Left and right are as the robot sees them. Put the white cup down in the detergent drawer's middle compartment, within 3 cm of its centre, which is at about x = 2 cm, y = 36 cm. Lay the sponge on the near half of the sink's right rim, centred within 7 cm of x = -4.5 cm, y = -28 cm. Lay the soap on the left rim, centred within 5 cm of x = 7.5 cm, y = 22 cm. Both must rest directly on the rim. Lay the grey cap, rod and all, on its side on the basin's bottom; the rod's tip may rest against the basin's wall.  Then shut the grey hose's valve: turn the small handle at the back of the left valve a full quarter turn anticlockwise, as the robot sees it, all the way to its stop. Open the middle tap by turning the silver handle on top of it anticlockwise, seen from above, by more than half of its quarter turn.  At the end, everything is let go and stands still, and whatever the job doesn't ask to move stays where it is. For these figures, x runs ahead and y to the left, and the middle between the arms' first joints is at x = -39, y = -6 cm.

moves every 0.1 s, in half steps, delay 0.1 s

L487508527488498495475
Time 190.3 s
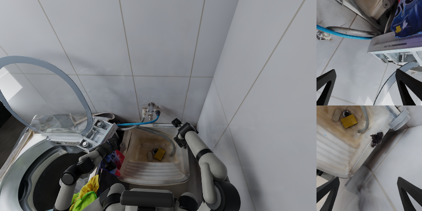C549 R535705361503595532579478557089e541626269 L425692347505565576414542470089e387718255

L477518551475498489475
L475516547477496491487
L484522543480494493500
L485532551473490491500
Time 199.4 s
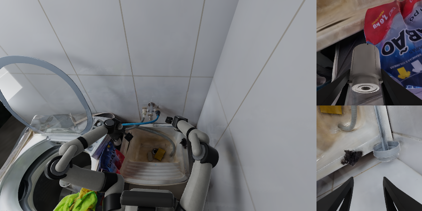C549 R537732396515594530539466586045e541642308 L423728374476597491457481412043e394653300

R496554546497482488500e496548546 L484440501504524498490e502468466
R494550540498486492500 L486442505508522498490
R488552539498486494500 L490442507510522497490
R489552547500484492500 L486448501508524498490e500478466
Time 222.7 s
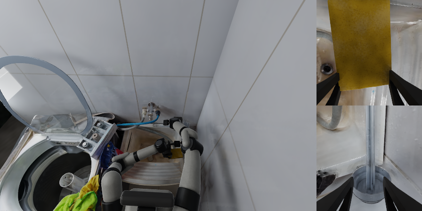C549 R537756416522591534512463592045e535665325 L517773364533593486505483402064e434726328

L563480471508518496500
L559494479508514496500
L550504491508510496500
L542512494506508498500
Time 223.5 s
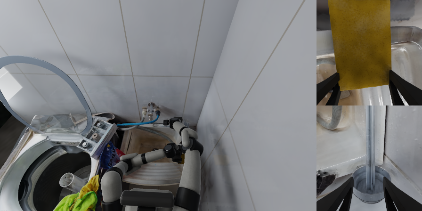C549 R537756416522591534512463592045e535665325 L535772355535593486489489401064e444727328

L508518502
L508516502504502500500
L508516502
L508516504
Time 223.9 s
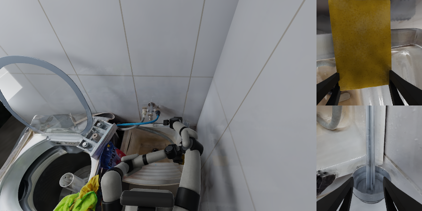C549 R537756416522591534512463592045e535665325 L536774355535593486488489401064e445728327

L506512504
L504504502e500496502
L504500504e500494504
L500502506
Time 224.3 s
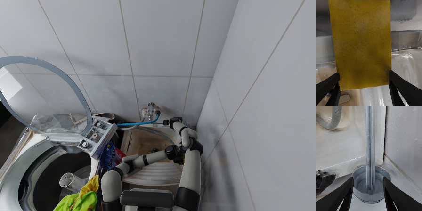C549 R537756416522591534512463592045e535665325 L537776354535593486488490401064e446729327

L498502508
L500500508
L500500506
L498500504
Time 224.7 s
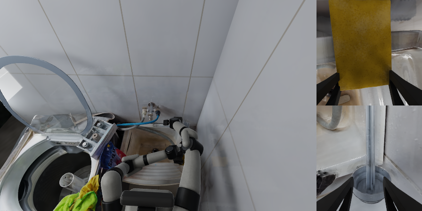C549 R537756416522591534512463592045e535665325 L537776354535593486488490401064e446729327

L498500504
hold
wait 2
L500500500500502500525
L500500500500502500525
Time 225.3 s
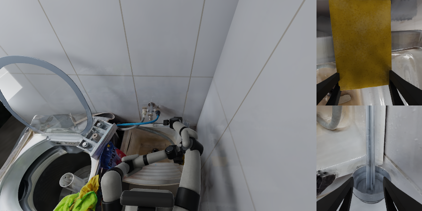C549 R537756416522591534512463592045e535665325 L537776355535593487488490401068e446729327

L500500498500500500515
hold
hold
hold
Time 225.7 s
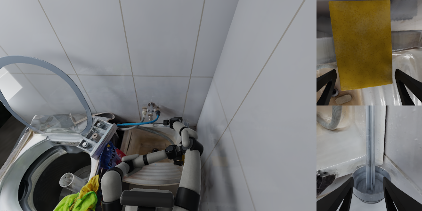C549 R537756416522591534512463592045e535665325 L537776355535593487487491401087e446728327

hold
L494492500
L490484501
L476472509492502502500
L467460516486504505500
L456480538484502505500
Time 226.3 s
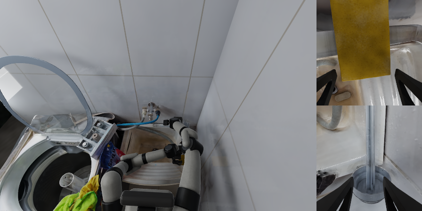C549 R537756416522591534512463592045e535665325 L534773356533593484488487402087e444726329

L454508545484500505500
L446530545480498507500
L465522524486500505500
L475522525492498500500e490484507
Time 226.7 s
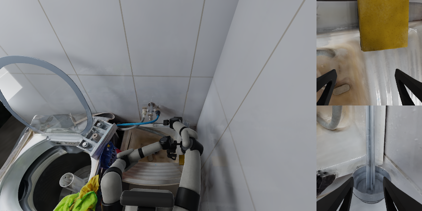C549 R537756416522591534512463592045e535665325 L525775365530592475489477403087e440722331

L476530529490498497500e490490505
L458542546490492501500
L468530530494494500500
L479534517494494496500
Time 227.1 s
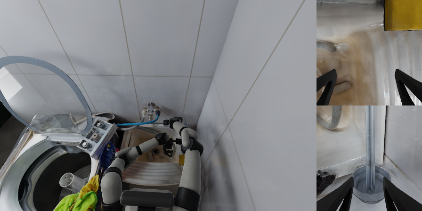C549 R537756416522591534512463592045e535665325 L518780372531590471492472404087e439720332

L477544523494492494500
L466556534494488494500
L477540517496492498500
L481540515498490496500e496510494
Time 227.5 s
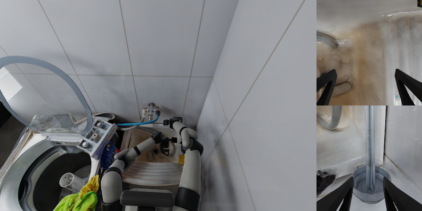C549 R537756416522591534512463592045e535665325 L513789377536588469497468405087e438724330

L479546525502484492500e495518490
L470558532500480492500
L477546513498486496500
L482546509500484496500
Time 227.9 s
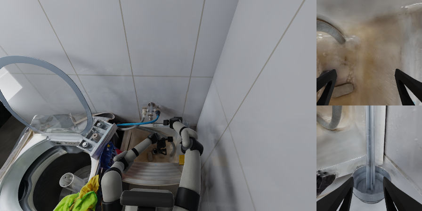C549 R537756416522591534512463592045e535665325 L508798382542587474505469405087e437727329

L485548521504480492500
L479552525502478492500
L475564513500474494500
L477562515504470494500
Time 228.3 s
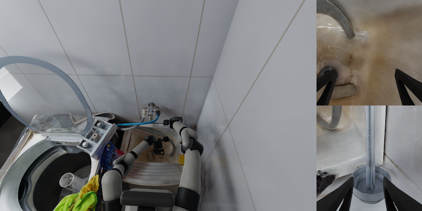C549 R537756416522591534512463592045e535665325 L503807387549586483518470406087e437732325

L488544509502478494500
L484544507500476494500
L483546515504468494500
L475552515502464496500
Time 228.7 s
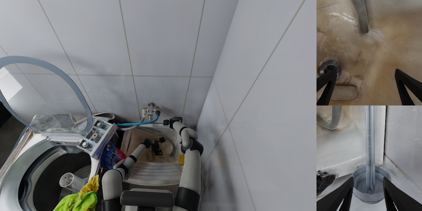C549 R537756416522591534512463592045e535665325 L498817392554584496536473411087e437738321

L476556505500464496500
L482546507500464496500
L484538509500464498500
L484534509498462500500
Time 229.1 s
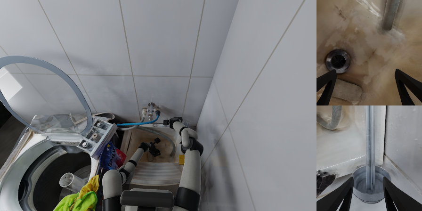C549 R537756416522591534512463592045e535665325 L491826395553584512558474423087e440744316

L484532507496462502500
L486530503494462502500
L488524503492464502500
L488520501492464504500
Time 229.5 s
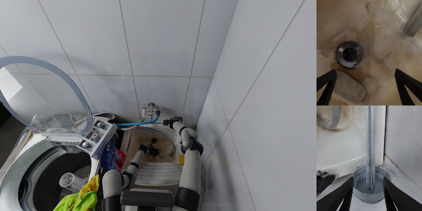C549 R537756416522591534512463592045e535665325 L486832398546585524577475442087e445748313

L490516501492464506500
L492512496492464506500
L490508495492464506500
L487508489490464507500
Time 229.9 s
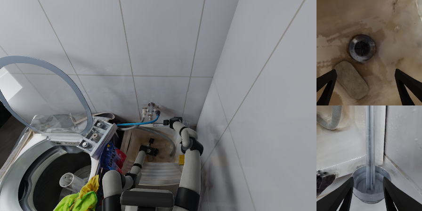C549 R537756416522591534512463592045e535665325 L481836398533589531591479465087e451749312

L487502489490466507500
L489498489492468508500
L491498486494470508500
L497502484494478504500
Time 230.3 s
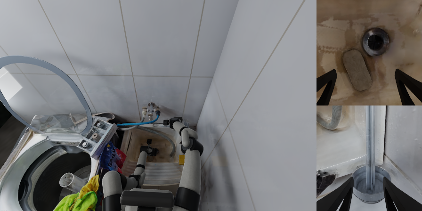C549 R537756416522591534512463592045e535665325 L477836396518593532598485489087e458750310

L501504484494484502500
L497504488496486504500
L497504488498488504500
L497506488498488504500e532496492
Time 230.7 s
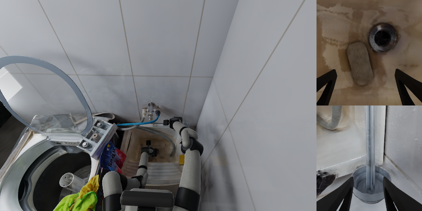C549 R537756416522591534512463592045e535665325 L475837393510595531599489501087e463750309

L495506488496486504500e534494494
L504502494498490500500
L508496502
hold
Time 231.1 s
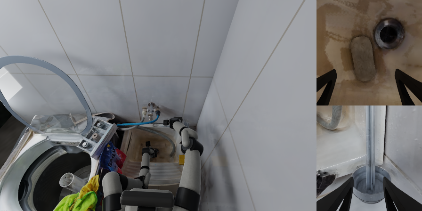C549 R537756416522591534512463592045e535665325 L474838391506595529599492508087e467749308

hold
hold
L500516500502496500471
L500532498504494502471
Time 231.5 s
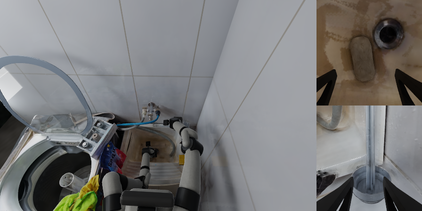C549 R537756416522591534512463592045e535665325 L474838392505595530599492509081e467749308

L503536490500496500484
L506522494
L502510506
L503508510
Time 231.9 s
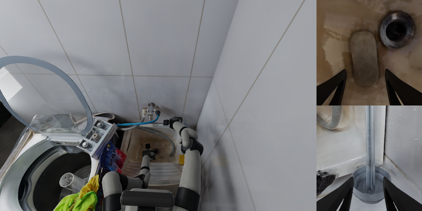C549 R537756416522591534512463592045e535665325 L474845390504595531599492512057e466748310

L500514500
L500510498
L498510500
L500510502
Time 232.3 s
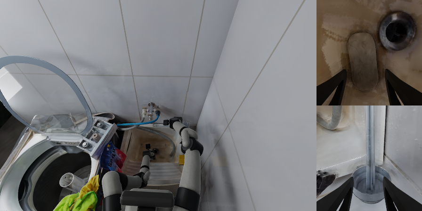C549 R537756416522591534512463592045e535665325 L474847390505595531599492511057e465747312

L500508502e503490512
L498504502
L504502504
L512500505
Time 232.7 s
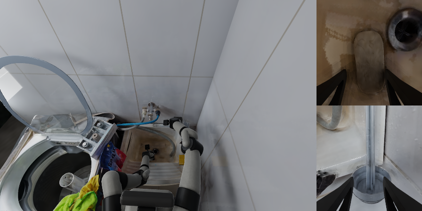C549 R537756416522591534512463592045e535665325 L472849389502595531599493512057e465745315

L506500504
L504498504
hold
hold
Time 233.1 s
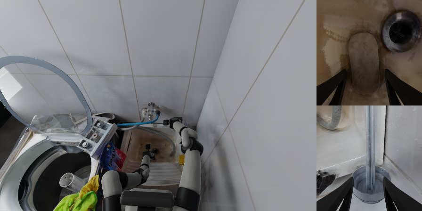C549 R537756416522591534512463592045e535665325 L474849390503595531599493512057e464744316

L504500500
hold
hold
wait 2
L500500500500500500473
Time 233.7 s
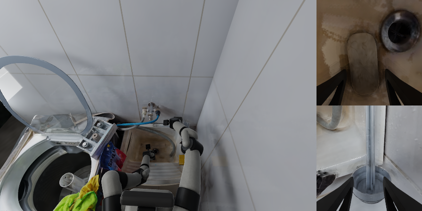C549 R537756416522591534512463592045e535665325 L474849390504595531599492511057e464743316

L500502500500500500473
L500502500500500500486
L500502500500500502490
L500496502500500502490
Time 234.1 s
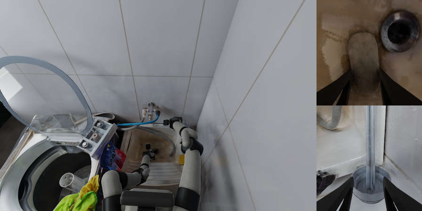C549 R537756416522591534512463592045e535665325 L474849390504595531599492511041e464743317

L500490504500500500490e513510483
L502482508
L513476511
L515468511
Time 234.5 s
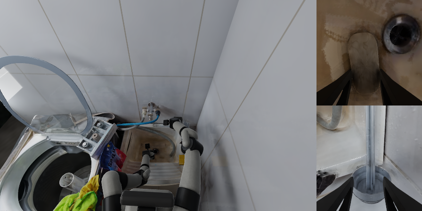C549 R537756416522591534512463592045e535665325 L473847391504595531599492512041e466745314

L513464511
L510480503
L508496498
L504502496
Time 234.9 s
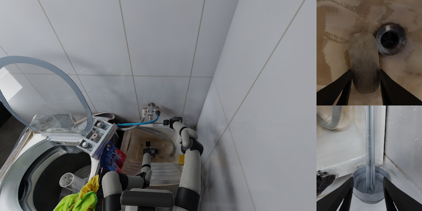C549 R537756416522591534512463592045e535665325 L475841393504595532599492512041e469746311

hold
L504498506
L504498506
L502498504
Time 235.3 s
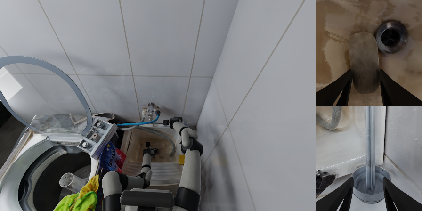C549 R537756416522591534512463592045e535665325 L475842392504595531599492512041e469747311

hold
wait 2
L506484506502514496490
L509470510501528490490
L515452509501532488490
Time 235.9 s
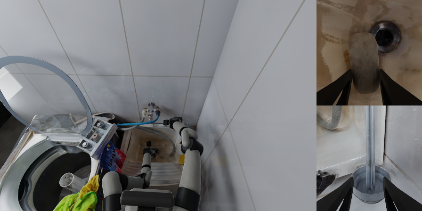C549 R537756416522591534512463592045e535665325 L478839393510594531599488504041e468747310

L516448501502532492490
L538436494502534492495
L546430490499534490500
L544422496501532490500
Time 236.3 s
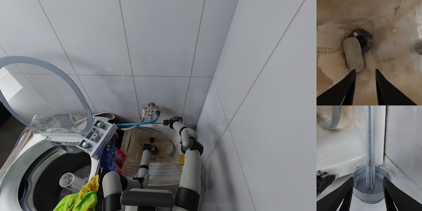C549 R537756416522591534512463592045e535665325 L485826395525592529596480479029e463751307

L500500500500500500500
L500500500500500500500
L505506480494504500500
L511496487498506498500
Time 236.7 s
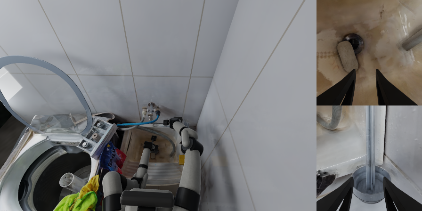C549 R537756416522591534512463592045e535665325 L489821395529592527593478472030e461751307

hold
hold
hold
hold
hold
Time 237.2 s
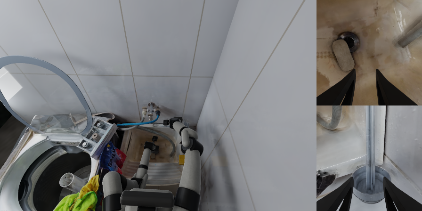C549 R537756416522591534512463592045e535665325 L490820394530592526593478470030e460752306

hold
hold
L486528501502498502524
L474554503506498506524
L478548495502498506514
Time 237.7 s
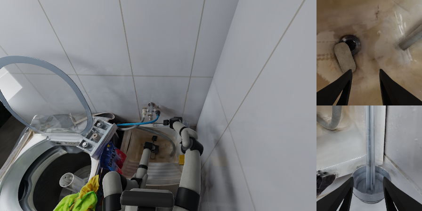C549 R537756416522591534512463592045e535665325 L489822396531591529593478470046e460752306

L481546491502498506500
L478544501504498506500
L476546499504496506500
L486528499
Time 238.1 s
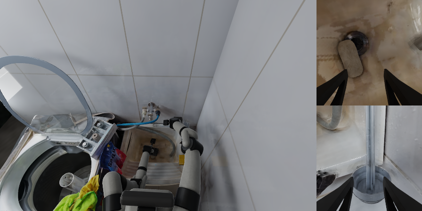C549 R537756416522591534512463592045e535665325 L485831395528591532594481471054e459752306

L488520501502498504500
L490522501
L486524501502498506500
L490518503502500506500
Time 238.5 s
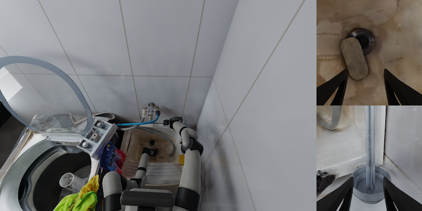C549 R537756416522591534512463592045e535665325 L483836395527590533594482472054e459752306

L494514502
L492514502502498504500
L490512505
L492514500
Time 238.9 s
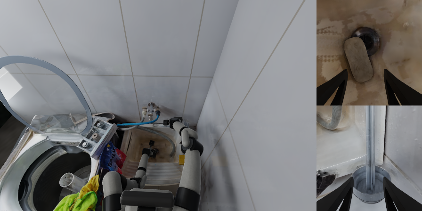C549 R537756416522591534512463592045e535665325 L481839395525590535595484472054e459752307

L494510500
L496504502
L498500502
hold
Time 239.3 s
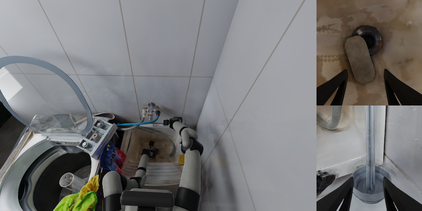C549 R537756416522591534512463592045e535665325 L481840395525590535595484472054e459751308

hold
hold
hold
hold
hold
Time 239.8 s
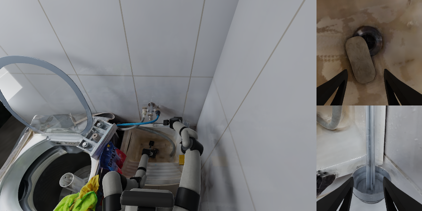C549 R537756416522591534512463592045e535665325 L481840395524591535595485472054e459751308

L496516500
L496526500
L496526496500500502500
L500510502
L502506504
